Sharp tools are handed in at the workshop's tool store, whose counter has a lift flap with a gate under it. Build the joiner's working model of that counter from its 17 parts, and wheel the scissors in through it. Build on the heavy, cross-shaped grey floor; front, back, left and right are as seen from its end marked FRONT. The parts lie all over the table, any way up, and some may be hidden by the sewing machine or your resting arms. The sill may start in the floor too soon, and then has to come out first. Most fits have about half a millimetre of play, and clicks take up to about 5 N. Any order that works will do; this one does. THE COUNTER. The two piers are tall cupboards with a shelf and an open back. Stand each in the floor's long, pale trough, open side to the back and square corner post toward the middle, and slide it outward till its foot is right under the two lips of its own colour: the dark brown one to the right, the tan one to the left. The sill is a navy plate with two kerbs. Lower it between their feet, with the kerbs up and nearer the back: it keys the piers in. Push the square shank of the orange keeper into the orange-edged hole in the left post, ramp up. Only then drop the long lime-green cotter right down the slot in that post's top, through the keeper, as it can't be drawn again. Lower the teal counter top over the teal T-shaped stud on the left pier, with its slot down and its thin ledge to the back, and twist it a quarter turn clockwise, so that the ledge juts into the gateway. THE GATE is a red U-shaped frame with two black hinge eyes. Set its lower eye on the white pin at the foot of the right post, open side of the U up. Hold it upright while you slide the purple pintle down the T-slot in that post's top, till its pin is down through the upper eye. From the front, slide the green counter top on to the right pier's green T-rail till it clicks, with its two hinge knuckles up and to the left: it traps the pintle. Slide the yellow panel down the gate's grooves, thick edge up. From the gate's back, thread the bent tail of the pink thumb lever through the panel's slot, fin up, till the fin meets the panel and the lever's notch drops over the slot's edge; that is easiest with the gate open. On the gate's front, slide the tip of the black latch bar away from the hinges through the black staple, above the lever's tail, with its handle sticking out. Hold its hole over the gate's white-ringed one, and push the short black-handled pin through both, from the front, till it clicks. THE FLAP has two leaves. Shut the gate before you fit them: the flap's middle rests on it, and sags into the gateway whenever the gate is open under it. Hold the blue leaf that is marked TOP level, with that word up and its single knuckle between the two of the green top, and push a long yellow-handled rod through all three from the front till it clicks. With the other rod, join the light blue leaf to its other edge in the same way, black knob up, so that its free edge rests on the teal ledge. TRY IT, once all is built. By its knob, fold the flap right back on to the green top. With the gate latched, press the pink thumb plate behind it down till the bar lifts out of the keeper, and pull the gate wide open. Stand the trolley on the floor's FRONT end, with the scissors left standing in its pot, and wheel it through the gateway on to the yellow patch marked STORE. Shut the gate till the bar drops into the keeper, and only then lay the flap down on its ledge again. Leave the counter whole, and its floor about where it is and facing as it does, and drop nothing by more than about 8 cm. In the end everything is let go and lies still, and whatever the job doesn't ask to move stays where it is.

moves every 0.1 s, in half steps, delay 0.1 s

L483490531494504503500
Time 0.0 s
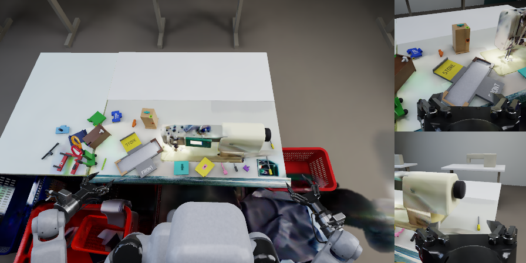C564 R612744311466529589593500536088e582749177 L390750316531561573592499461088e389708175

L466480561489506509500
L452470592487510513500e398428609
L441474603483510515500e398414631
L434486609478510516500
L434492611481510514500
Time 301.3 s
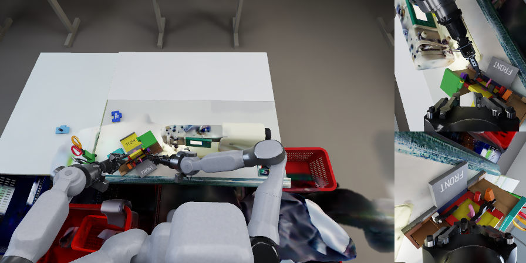C564 R430770343419550530442431458011e574694320 L419732333532577556460564434023e394631210

R493498511
R493498513
R495498512
R497498506
R498498504
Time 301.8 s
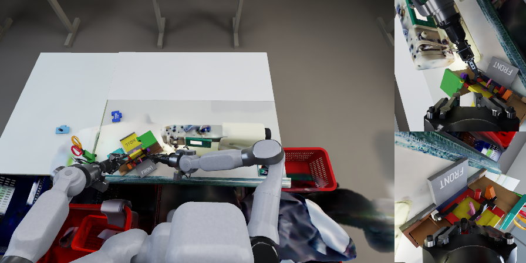C564 R429770345419550530442431458011e573695321 L419732333532577556460564434023e394631210

R498498504
R500498504
R500498504
R500498504
hold
hold
R500498502500500500514
R500500500500500500512
R500500500500500500509
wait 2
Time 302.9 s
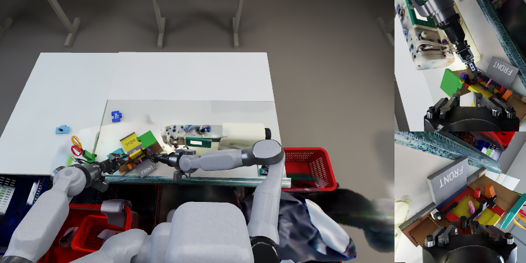C564 R429769345419550530442431458021e574694320 L419732333532577556460564434023e394631210

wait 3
R529482489
R556462481
R582442481
R591432476
R596426479
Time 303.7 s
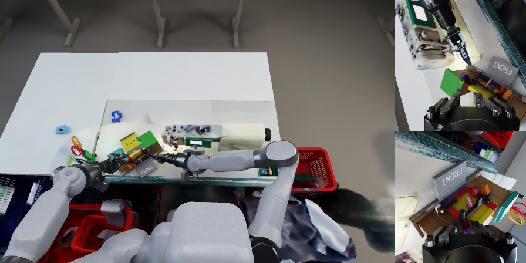C564 R441761342419550530442430458021e586688315 L419732333532577556460564434023e394631210

R594424476
R592422478
R592422478
R592424478
R594422478
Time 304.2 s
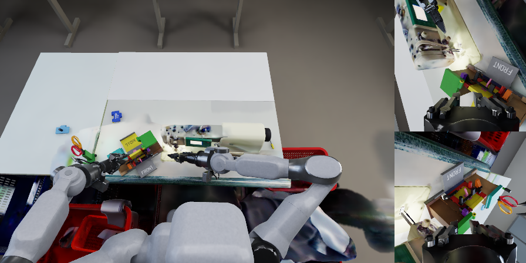C564 R466743337419551529441431458021e611678296 L419732333532577556460564434023e394631210

R592422480
R592420482
R592422482
R594422484
R596422484
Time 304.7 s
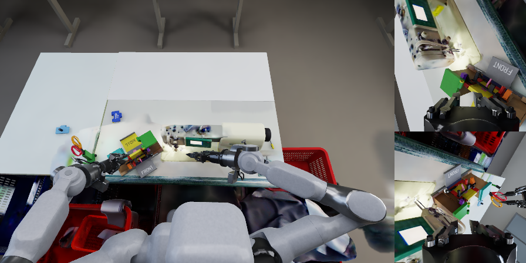C564 R490724331419551528442430458021e629677268 L419732333532577556460564434023e394631210

R594422486
R593422488
R597420491
R562448498
R528474504
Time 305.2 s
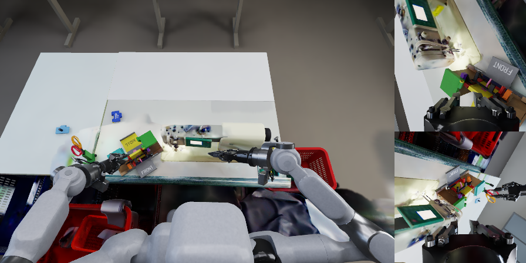C564 R513706327419551529442430458021e637686245 L419732333532577556460564434023e394631210

R510494499
R508494499
R506494499
R508494499
R510494499e491428471
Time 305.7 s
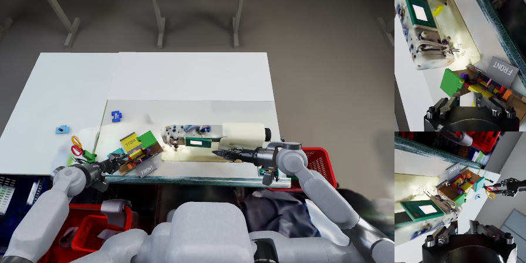C564 R516704327419550530441430459021e637684240 L419732333532577556460564434023e394631210

R512492499e489422469
R522488502e482416458
R524486502
R528480501
R532476497e453392444
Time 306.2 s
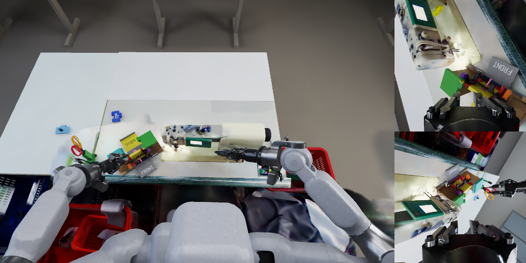C564 R519701326418550529442430458021e633667232 L419732333532577556460564434023e394631210

R542474500
R542476500
R544472498e430404454
R547470496e421406459
R542474500
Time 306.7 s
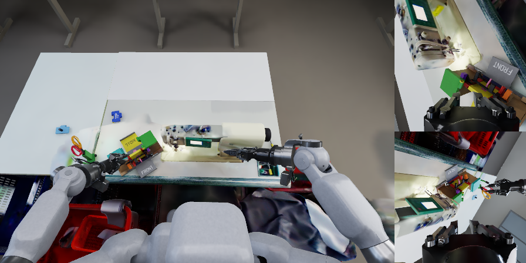C564 R528694324418550528443430457021e619643220 L419732333532577556460564434023e394631210

R534478499
R518486500e471472489
R510496503e482482498
R504502502
hold
